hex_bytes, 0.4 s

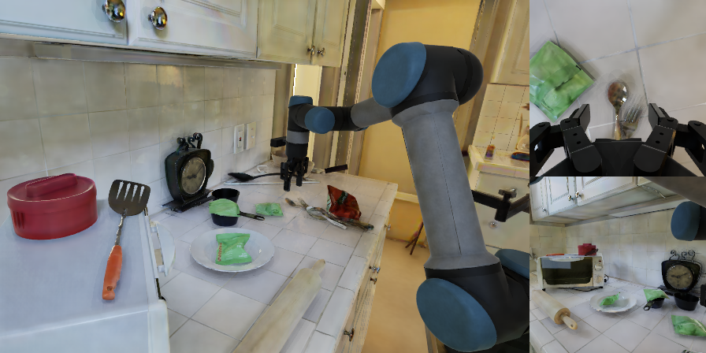R 123 386 1109, 0 100 0, 62 0 78, 67. Camera 461, 2 31 95, 100 -6 0

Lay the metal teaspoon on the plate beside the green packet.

8187F68A38028107C9859
